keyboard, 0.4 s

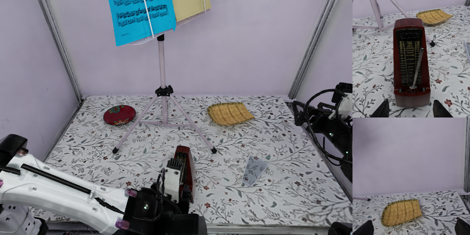R 402 382 502, -16 -1 99, 97 19 16, 91. L -9 505 306, 22 42 88, 97 2 -25, 51. Camera 653, -1 65 76, 100 1 0

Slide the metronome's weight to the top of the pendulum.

L> d4 f23 w9 q1 l1 x5
